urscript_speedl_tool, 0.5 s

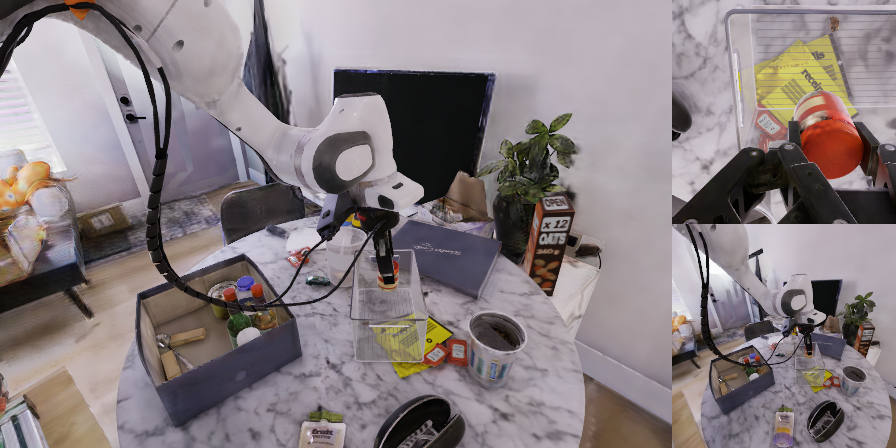R 79 412 538, 14 99 -2, 10 0 99, 42. Camera 601, -3 48 88, 100 7 0

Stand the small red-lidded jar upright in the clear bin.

speedl(in_tool([0.022, 0.004, 0.174, 0.00, 0.00, 0.00]), a=5)
rq_move(249)
